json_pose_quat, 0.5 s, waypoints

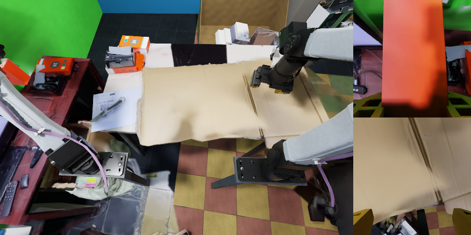R 296 -309 221, 19 -6 -98, -26 -97 1, 71. L 319 705 277, 1 56 -83, 100 0 2, 36. Camera -83 -3 744, 42 4 -91, 4 -100 -2
{"right": {"position": [0.296, -0.309, 0.221], "rotation": [0.015, 0.987, -0.129, 0.097], "gripper": 0.071}, "left": {"position": [0.319, 0.705, 0.277], "rotation": [0.203, -0.673, -0.678, -0.214], "gripper": 0.036}}

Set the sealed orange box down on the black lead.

{"right": {"position": [0.296, -0.309, 0.222], "gripper": 0.072}, "left": {"position": [0.303, 0.711, 0.100], "rotation": [0.210, -0.662, -0.694, -0.190], "gripper": 0.028}}
